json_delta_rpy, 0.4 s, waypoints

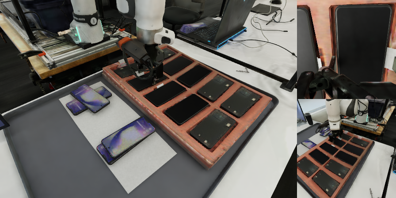R 480 -59 39, 0 -4 -100, -99 16 0, 88. Camera 858 -480 466, -47 54 -69, 74 67 2

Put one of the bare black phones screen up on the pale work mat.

{"arm": {"position": {"x": 5.4, "y": -0.8, "z": -9.1}, "rotation": {"roll": 0.1, "pitch": -0.2, "yaw": 0.4}, "grip": 0.95}}
